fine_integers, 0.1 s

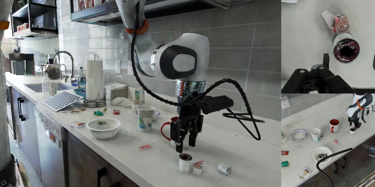R 503 -89 81, 0 -1 -100, -100 -3 0, 65. Camera 29 -424 366, 63 75 -20, 77 -63 3
50314,-8927,8125,22493,-21871,106,6494

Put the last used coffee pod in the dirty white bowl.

50469,-9247,7489,22697,-21747,20,6511
